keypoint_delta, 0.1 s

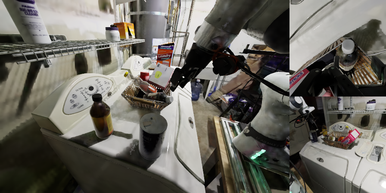R 141 172 368, -22 93 30, -81 0 -59, 53. Camera 356, 2 52 86, 100 -5 0

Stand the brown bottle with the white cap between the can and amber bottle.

R516504501491495512490495499
